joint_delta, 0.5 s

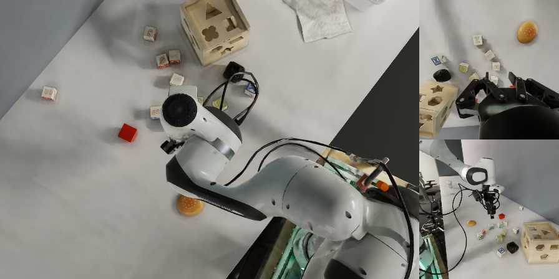R joints -10 -9 -1 -140 -2 133 8, 458 -92 111, 2 -1 -100, 30 95 0, 60. Camera 303 82 1480, 7 -14 -99, -89 -45 0

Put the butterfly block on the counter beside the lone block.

R500505500503502490498500
